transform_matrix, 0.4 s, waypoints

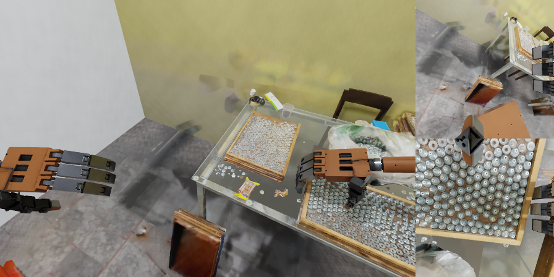R 497 -487 70, -22 -47 -85, -93 -15 33, 114, tips -128 -30 147, -226 -162 112, -203 -194 109, -176 -221 96. L 439 441 180, 31 3 -95, 66 -73 19, 121, tips -131 38 143, -217 178 106, -192 209 104, -161 232 94. Base. Camera 85 2 736, 74 0 -67, -1 -100 0
right matrix: 0.283 -0.933 -0.222 0.497 -0.867 -0.150 -0.475 -0.487 0.410 0.327 -0.851 0.070; gripper: 0.114; thumb: -0.128 -0.030 0.147; index: -0.226 -0.162 0.112; middle: -0.203 -0.194 0.109; ring: -0.176 -0.221 0.096
left matrix: 0.684 0.661 0.310 0.439 0.686 -0.726 0.034 0.441 0.248 0.189 -0.950 0.180; gripper: 0.121; thumb: -0.131 0.038 0.143; index: -0.217 0.178 0.106; middle: -0.192 0.209 0.104; ring: -0.161 0.232 0.094
base: 0.000 0.000 0.000

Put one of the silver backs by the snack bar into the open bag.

right matrix: 0.281 -0.933 -0.223 0.497 -0.868 -0.148 -0.475 -0.487 0.410 0.327 -0.851 0.066; ring: -0.175 -0.220 0.096
left matrix: 0.684 0.661 0.310 0.439 0.687 -0.726 0.034 0.441 0.248 0.189 -0.950 0.180
base: 0.000 0.000 0.001
